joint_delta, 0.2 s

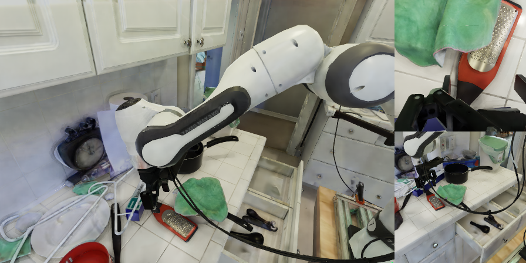R joints 8 46 13 -82 -11 115 9, 627 206 68, -22 -6 -97, -29 96 0, 83. Camera 347 535 598, 39 -76 -52, -87 -49 6

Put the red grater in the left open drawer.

R507535491493497549518499
